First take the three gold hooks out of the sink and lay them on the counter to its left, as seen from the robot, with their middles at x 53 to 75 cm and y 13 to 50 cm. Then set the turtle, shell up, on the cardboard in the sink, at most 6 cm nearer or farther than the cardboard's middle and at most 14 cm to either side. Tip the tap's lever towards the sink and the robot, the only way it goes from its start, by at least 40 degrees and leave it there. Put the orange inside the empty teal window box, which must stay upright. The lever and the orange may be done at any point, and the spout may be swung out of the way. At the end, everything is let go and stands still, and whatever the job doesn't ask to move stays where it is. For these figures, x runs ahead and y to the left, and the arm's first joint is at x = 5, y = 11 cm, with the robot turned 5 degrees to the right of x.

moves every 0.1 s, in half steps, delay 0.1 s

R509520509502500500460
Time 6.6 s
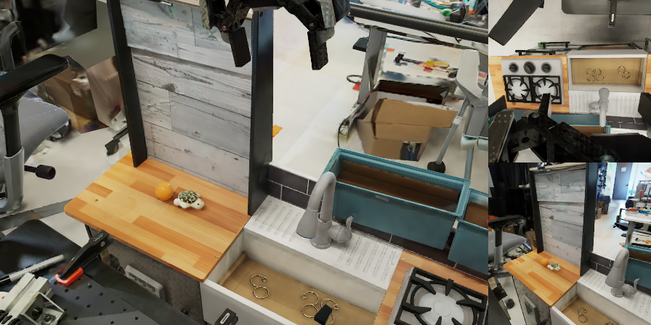C540 R510560354521597484420526554089e413481280

R520542517504500501460
R530566529506500501460
R539582534510500503460
R543590537512500504460
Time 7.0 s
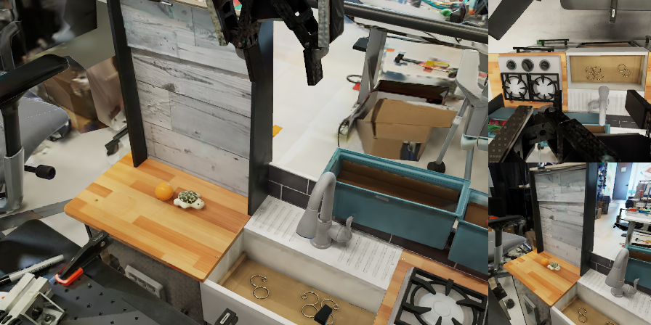C540 R512565357521597485419525553063e415481282

R543590539514500504460
R543588539514500504460
R543586539514500504461
R532562529510498503471
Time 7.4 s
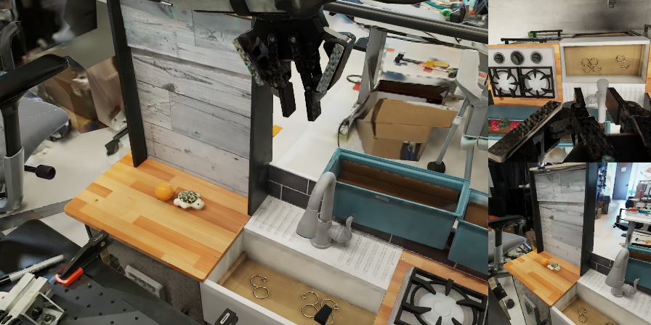C540 R517577361519598490419522555030e422481287

R534562529510498503480
R536564532512496504490
R541572537514496504500
R536560528510496503500
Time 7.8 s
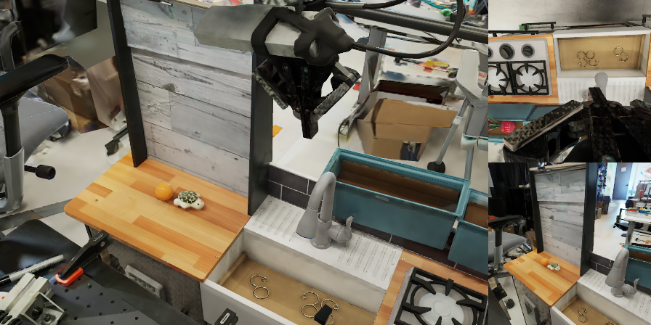C540 R522588367518598495419517556001e428482293

R538564528510498503500
R544566533510498502500
R549572538512496502500
R544556531510496502500
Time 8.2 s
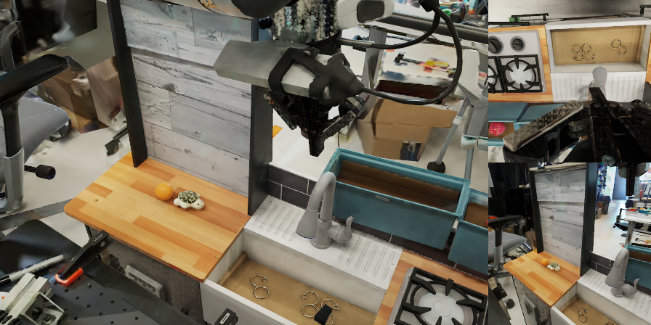C540 R526599370516599500418514556001e435483299

R548560532510496503500
R551564534510498502500
R555570539512498502500
R548558532510498502500
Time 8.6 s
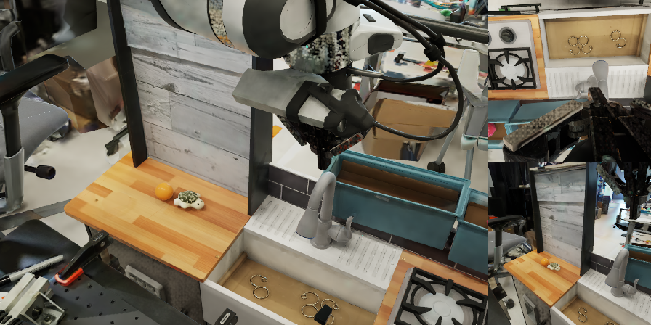C540 R530608374515599504418510556001e441486305

R547562534510496502500
R549566538510496502500
R550574544512496502500
R549582548514496504500
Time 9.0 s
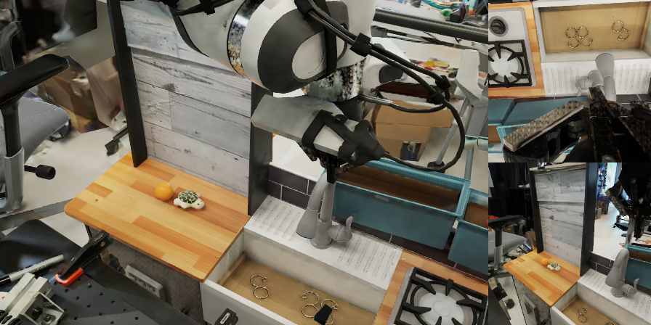C540 R535618378514599508418507556001e448491312

R551588550514496504500
R549584550514496502500
R544584553512498502500
R538584556510498502500
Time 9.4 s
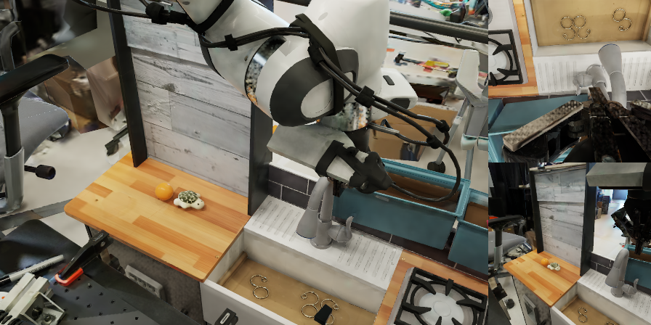C540 R539630384512598514417502556001e457498318

R531572551508498501500
R516572555506498499500
R503570557
R480552552
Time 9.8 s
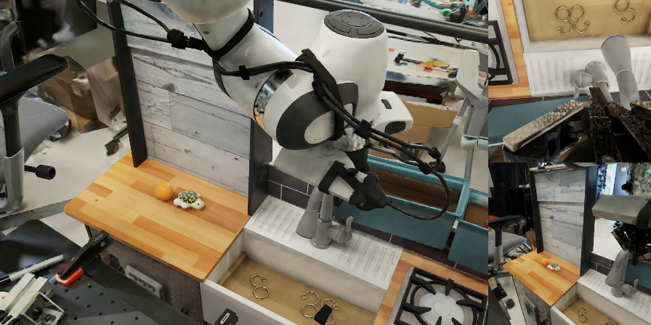C540 R541642390511598516417500556001e463506323

R459532544
R448512547
R442498548
R445494552
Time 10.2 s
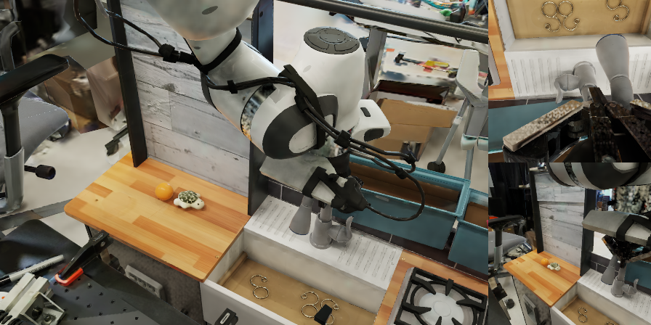C540 R535648396511598517416500554001e464509328

R449492555
R468492538
R482492538
R495492536
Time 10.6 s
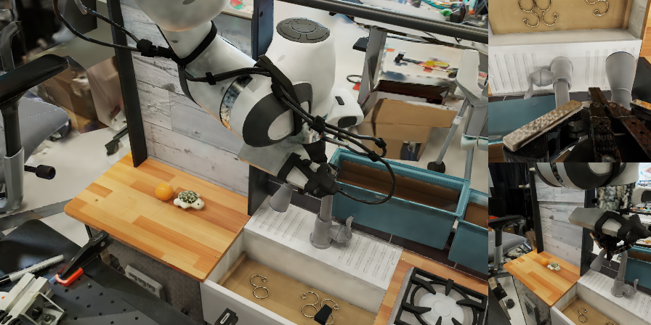C540 R527648404510598517416499554001e461509331

R502492539
R505494533
R507498531
R510502528
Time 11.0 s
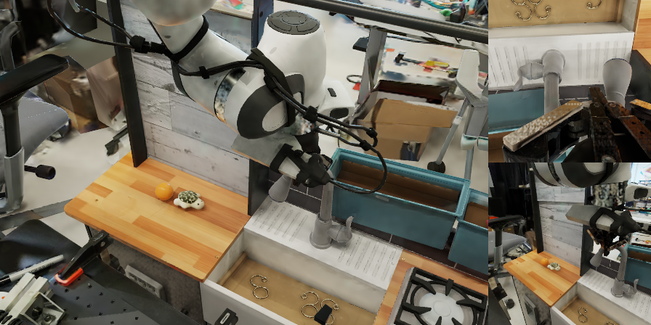C540 R526647409511598518416499555001e459510333

R512502526
R510502526
R511502524
R511500524
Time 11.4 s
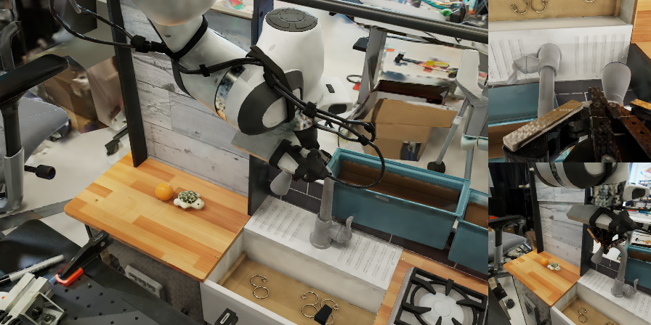C540 R526647412511598519416499555001e459511334

R509500522
R509500518
R508500511
R507500507
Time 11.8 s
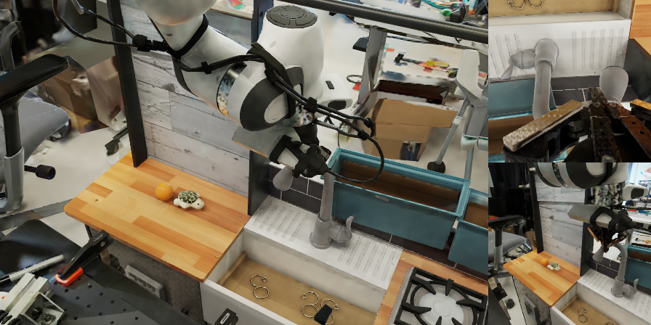C540 R526647415511598519416499555001e459512335

R508500503
R508500503
R508500501
R506500501
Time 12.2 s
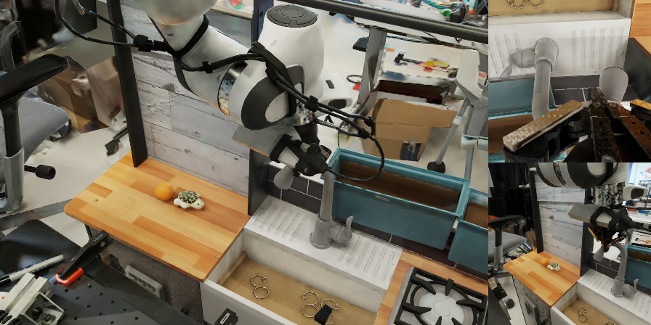C540 R527647415511598518416499555001e459513336

R504500503
hold
hold
hold
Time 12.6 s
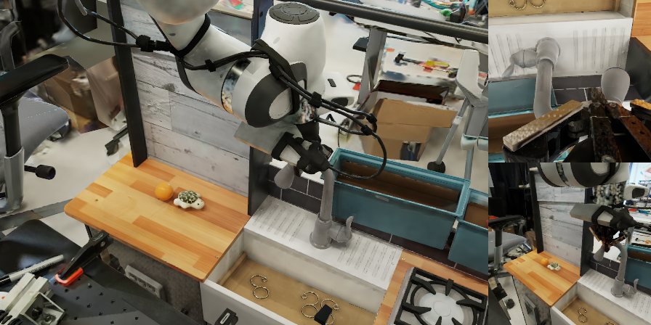C540 R527647416511598517417500555001e460513336

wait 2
R489508478500498502500
R478516460
R466538444495488503500
R459556435495482503500
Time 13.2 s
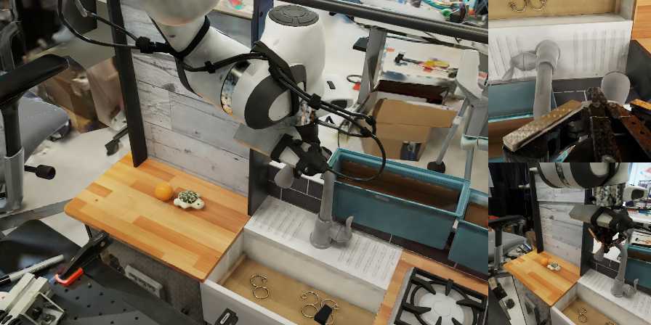C540 R527648415511598517417500555001e460513336

R457564437495474503500
R458574445498472502500
R461580454497470504500
R462584460497468504500
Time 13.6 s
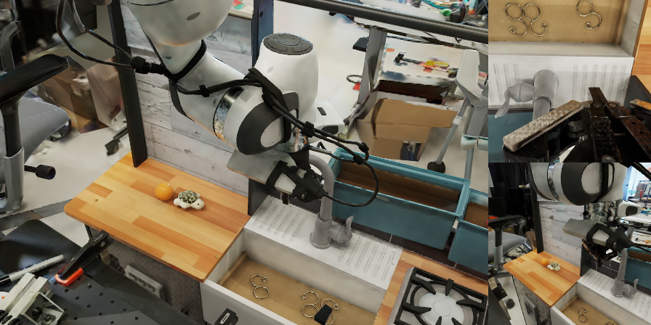C540 R521659405506599512412500547001e462515336

R472560473500476502500
R475562478500476502540
R473566480500474502540
R471576479500470502540
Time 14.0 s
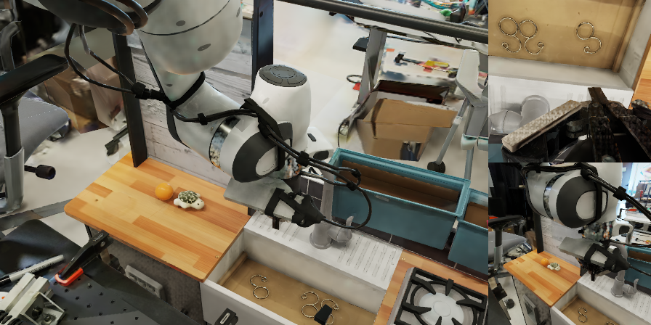C540 R516670400503600508407500537007e465520337

R480560485502476502540
R484566487502476502538
R485572490500474502529
R485582492499472504520
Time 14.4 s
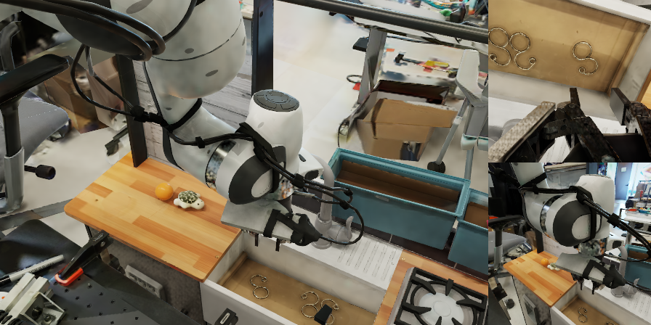C540 R512680396500600504404499527043e468526339

R488566498502478502511
R490572500501476504500
R493572503501476504500
R495574503501476504500
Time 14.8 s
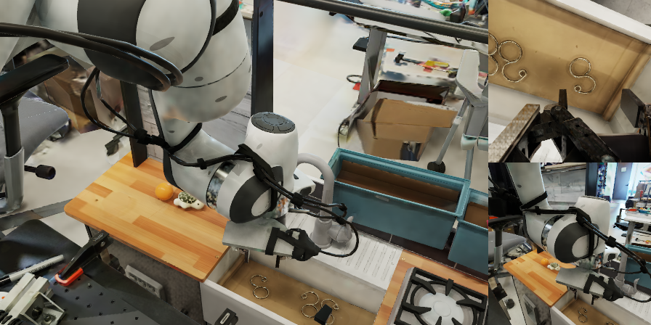C540 R510691394498600500401498516059e470533341

R495570503501478504500
R497550504503484505500
R499540506504488503500
R501532508506492503500
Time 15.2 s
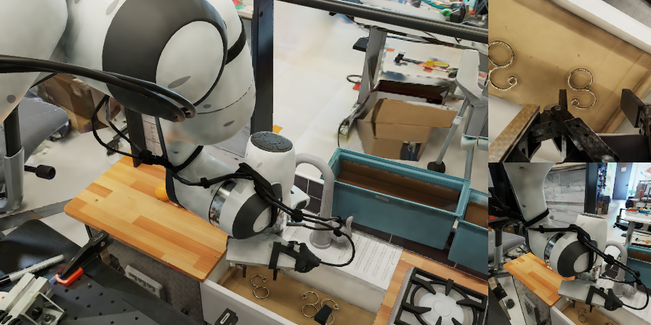C540 R509701393497600498400497508059e472541343

R500528510506494503500
R500526510506494503500
R501524508506494503500
R501522508506494503500
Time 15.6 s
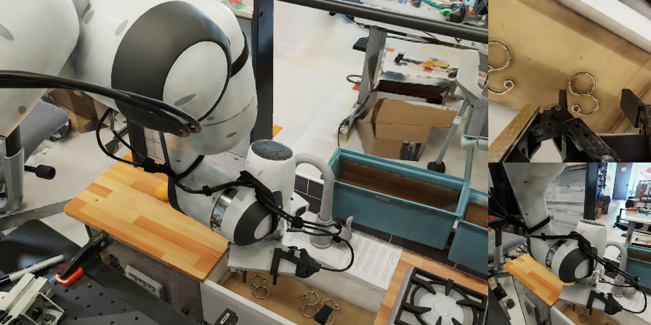C540 R509705393497600498400497507059e473545344

R499520508506496503500
R499520508506496503500
R499516508506496503500
R499510508506496501500
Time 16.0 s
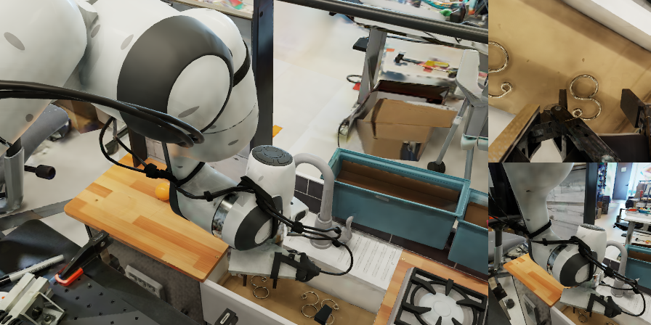C540 R509708393497600498400497506059e473548344

R499504508506496501500
R499500508506496501500
R499500508506496501500
R499500506506496501500
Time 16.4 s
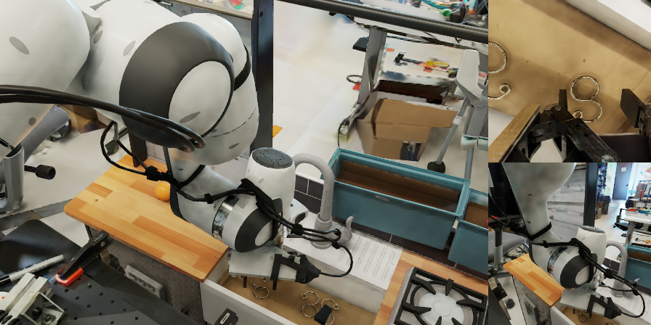C540 R509709393497600498400497506059e473549344

R499500506506496501500
R499500504
hold
hold
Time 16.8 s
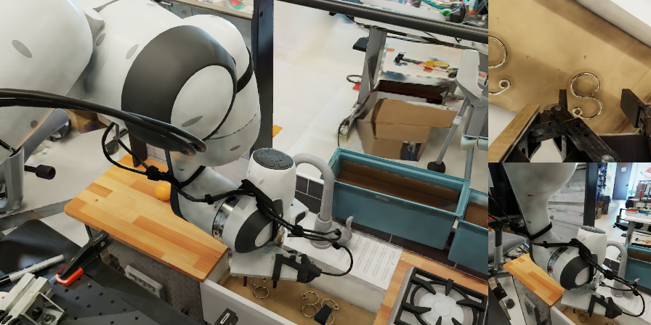C540 R509709394496600499400496504059e474549344

hold
R496498499
R496498499
R496498497
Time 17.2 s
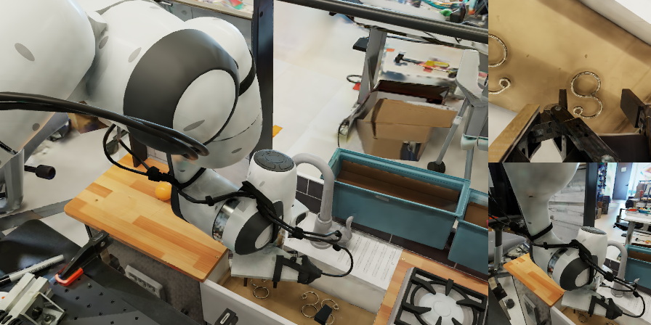C540 R509709394496600500400496504059e474549343

R496498497
R499498496
R498514498500498502500
R500526500500494502500
R502536502500494502500
R505540507500494502500
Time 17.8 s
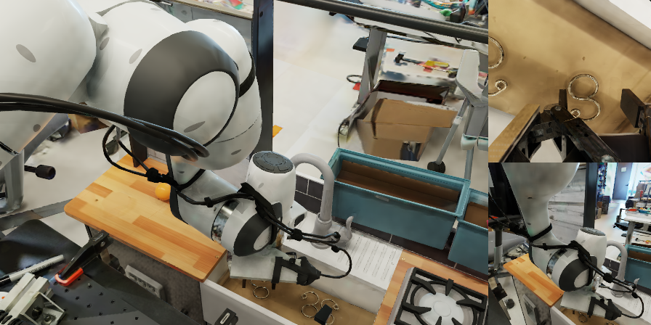C540 R508710393496600500400496503059e474550343

R508536511
R512532512
R512528512
R513528510
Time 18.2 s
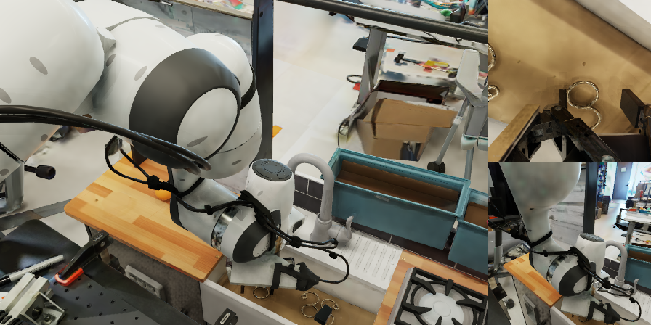C540 R508714393495600500400495501059e475554344

R511524510
R511522510
R509518509
R509516507
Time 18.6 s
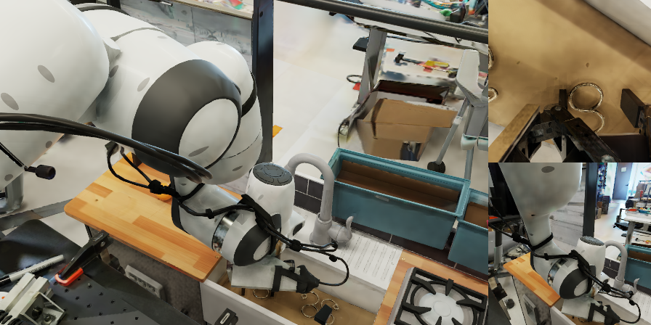C540 R508717394495600500400495501059e475556344

R507516505
R508514503
R506514503
R506514503500498500491
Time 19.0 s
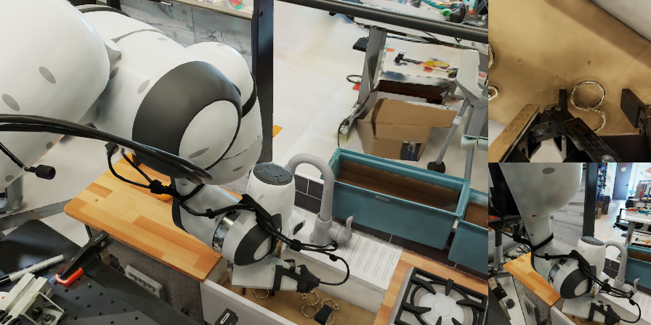C540 R508717394495600500400495501059e475557344

R506514501500498500491
R502512498498498502460
R501512494498498502460
R497512491498500502460
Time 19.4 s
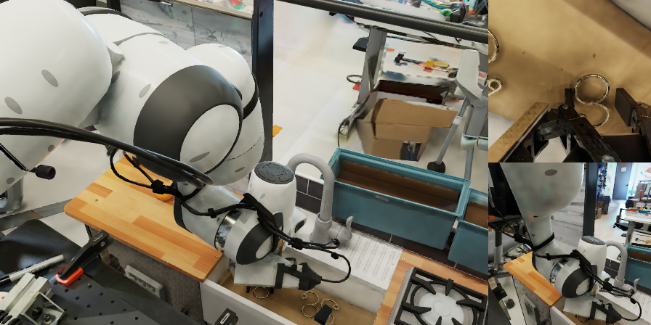C540 R509716396496600501400496500043e475557344

R498514488496500501462
R496514485496500501466
R496514485496500501466
R496514485496500501466
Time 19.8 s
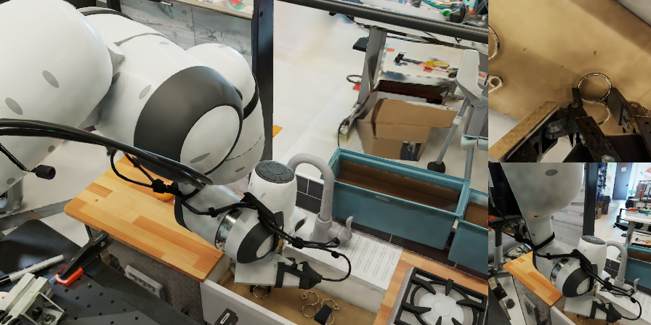C540 R509716396496600502400496500034e475557344

R496514485
R496514485
R496514485
R496514485
R496514485
R496514485
R496514485
R496514485
R495490483
R493466479
R488424472
R483380465
R473340466502500500490
R472356471
R458346467504500499490
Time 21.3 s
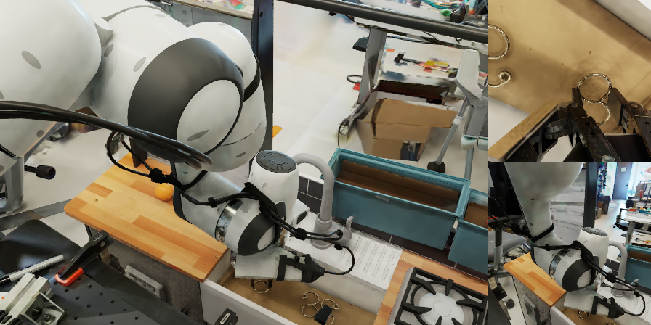C540 R510707395496600502400496500034e475548342

R431354473507500497490
R406356482509500497490
R414388481507502497490
R409416488505504497490
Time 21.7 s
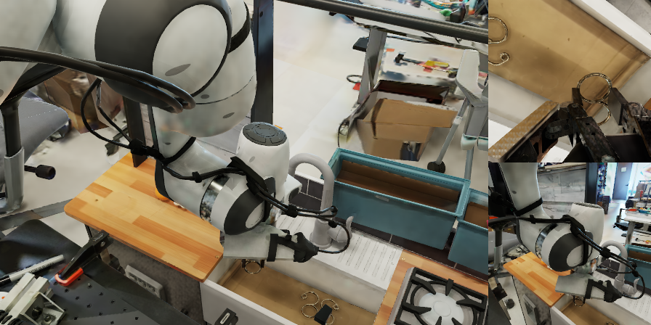C540 R503691396496600506400497498034e472533339

R408444494505506497490
R400460505505506497490
R421468502505506497490
R424476507505506497490
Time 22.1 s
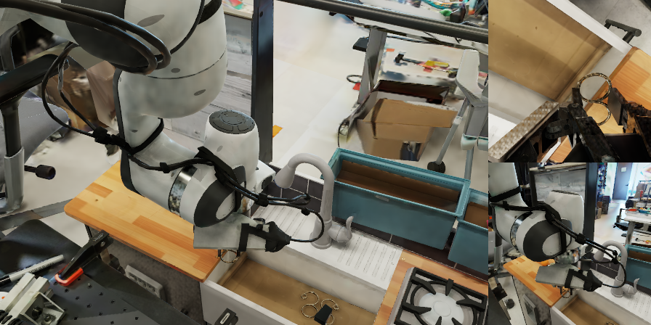C540 R491686398497599510400497497034e468526340

R432482508505508497490
R436486506505508495490
R443488505503508496490
R457498502503508496490
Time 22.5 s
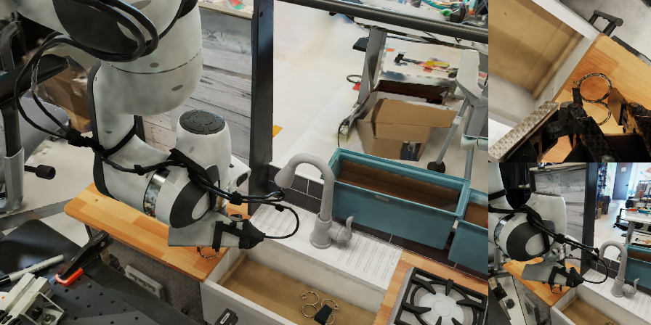C540 R481686401497599512400498496034e464526343

R476506496501508496490
R491512493501510496490
R497514491501510496490
R499512494501510496490
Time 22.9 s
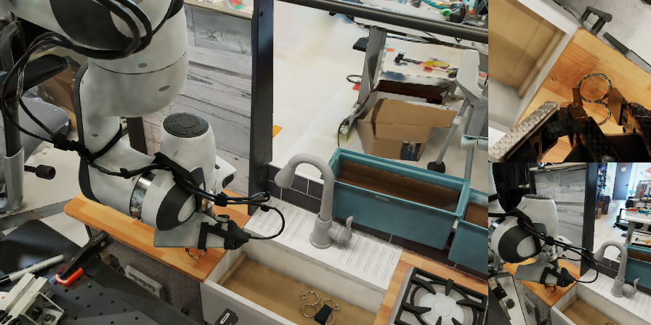C540 R476688402497599513400498496034e461527346

R500508498501508496490
R504508501501508496490
R506508503501508496490
R508506501501508496490
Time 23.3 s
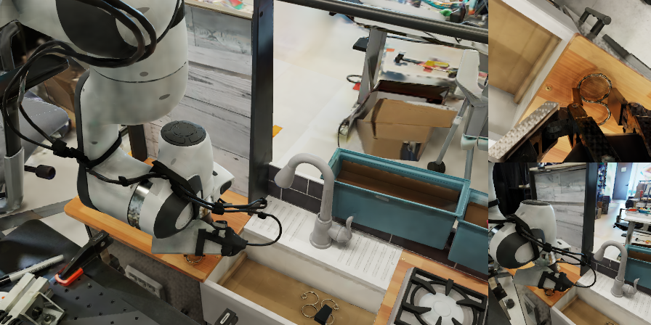C540 R475691401497599513400498496034e462530347

R508502501501508496490
R508498501501508496490
R506496499499508496490
R506496499499508496490
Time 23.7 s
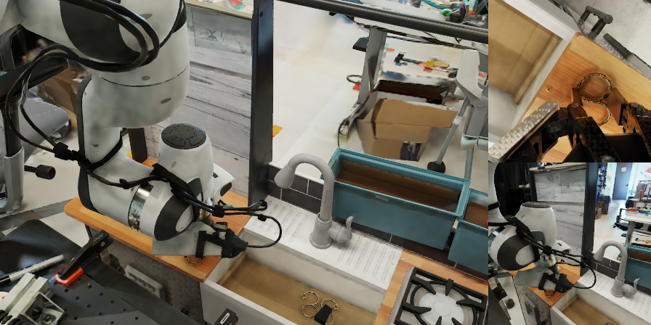C540 R475692402497599514400498496034e462531347

R506496499499508496524
R504496499499508496525
R505496497499506496524
R502496498500504498518
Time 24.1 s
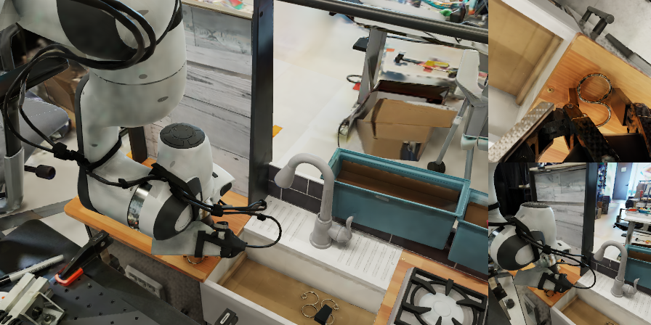C540 R475692402499599513400499498045e461531348

R500494498500502498509
R500494498
R501494496
R499494496
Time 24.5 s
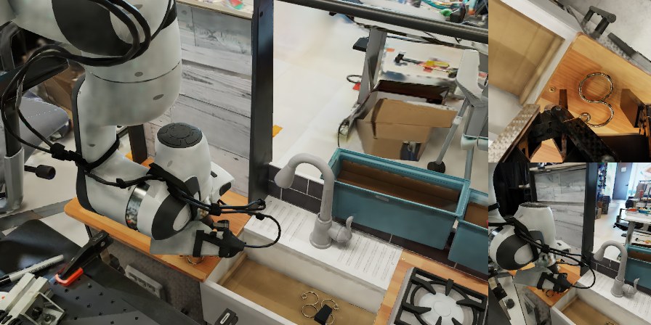C540 R476692402500599513400500500059e459531349

R498494498
R496494497
R496494497
R496496497
R498494498
R498494498
R498494498
R498496498
hold
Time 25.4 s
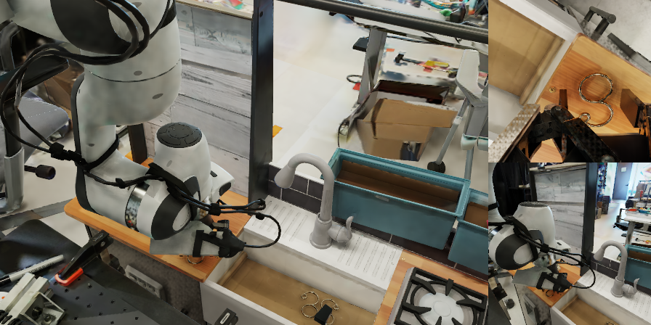C540 R476692401500599513400500500059e459530349

hold
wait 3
R502478500
R504454501
R530448490500504502500
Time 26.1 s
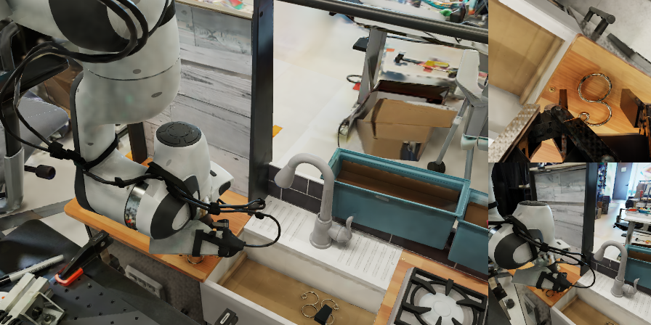C540 R476691401501599514400501500059e459529348

R554450478497508504500
R576474465493510505484
R587500459493510505484
R589520461493508505486
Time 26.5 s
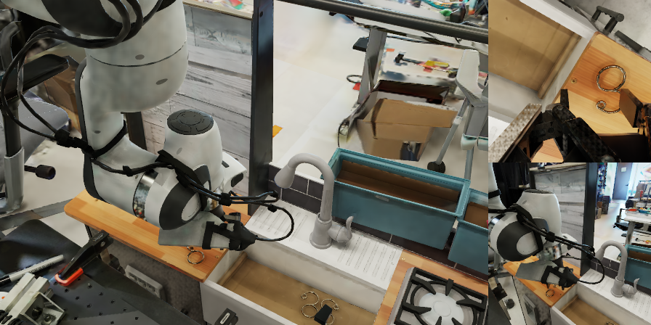C540 R482685400502599514400501503057e460525345

R566524476495504505500
R567536484495504505500
R571546489495504505500
R579556486495504505500
